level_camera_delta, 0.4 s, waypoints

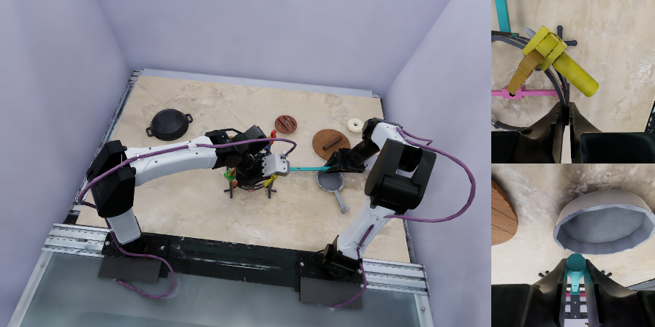R 320 817 418, -26 97 -1, 1 -1 -100, 17. L 43 750 335, 50 86 0, 1 0 -100, 8. Camera 864, 2 88 47, 100 -2 0

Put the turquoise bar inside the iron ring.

R445500500500501499485 L500500500500500500492
